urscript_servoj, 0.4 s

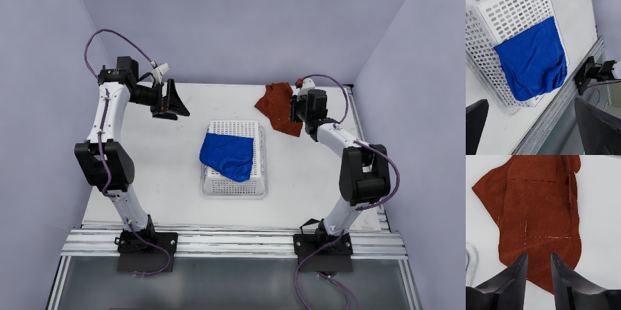R joints 8 101 65 7 -3 -3, 496 -228 128, 84 17 -51, 21 -98 1, 26. L joints 4 108 108 -73 55 10, 377 193 253, 21 -81 -54, -33 -58 74, 87. Camera -136 27 961, 45 -1 -89, 1 -100 2
servoj([0.1317, 1.7637, 1.1337, 0.1245, -0.0566, -0.0478]) # right
rq_move(180) # right
servoj([0.0705, 1.8858, 1.8845, -1.2773, 0.9659, 0.1667]) # left
rq_move(2) # left

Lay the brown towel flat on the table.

servoj([0.1501, 1.8409, 1.2060, 0.2137, -0.0407, -0.0203]) # right
rq_move(182) # right
rq_move(0) # left
